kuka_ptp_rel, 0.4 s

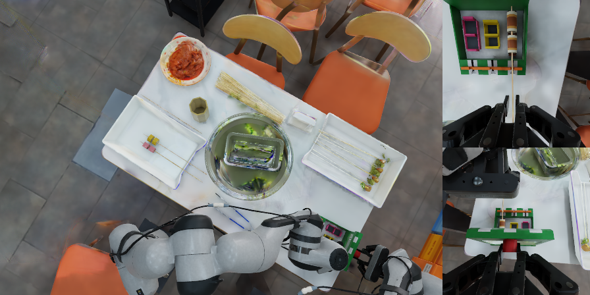R joints 2 0 -31 -134 22 117 -138, 419 -423 187, -3 42 -91, 100 9 1, 27. L joints -35 32 -23 -103 19 126 18, 359 -232 95, -1 10 -99, -100 -7 1, 16. Camera 352 144 1475, 12 8 -99, 52 -85 0

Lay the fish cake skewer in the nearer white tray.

R: GRIP(25.7)
L: PTP_REL {A1 -0.44, A2 1.06, A3 0.73, A4 -0.50, A5 0.46, A6 1.59, A7 -0.29}
L: GRIP(16.0)
